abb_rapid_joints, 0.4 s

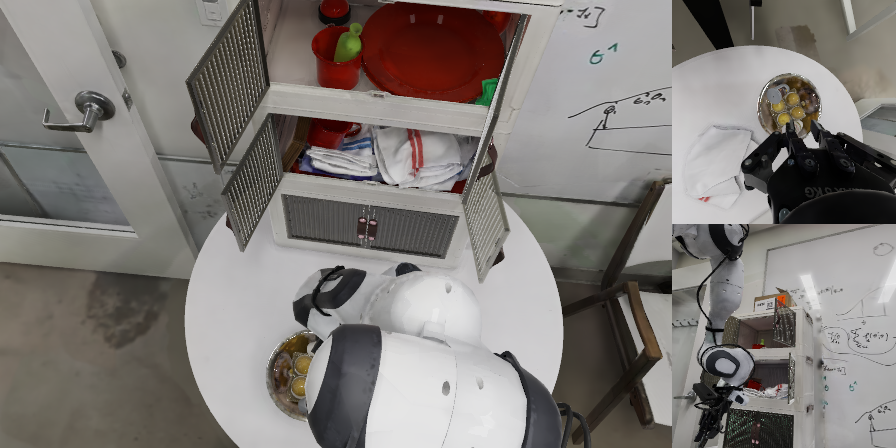R joints -19 35 21 -133 23 156 -6, 456 89 189, -15 35 -93, 30 91 29, 33. Camera 120 6 1315, 49 10 -87, 21 -98 0
MoveAbsJ [-18.7,35.4,21.2,-132.6,23.3,156.0,-6.2], vmax, fine, tool0;
g_MoveTo 33.4;

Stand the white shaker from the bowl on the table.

MoveAbsJ [2.6,33.3,6.0,-127.5,12.5,144.6,29.8], vmax, fine, tool0;
g_MoveTo 42.1;
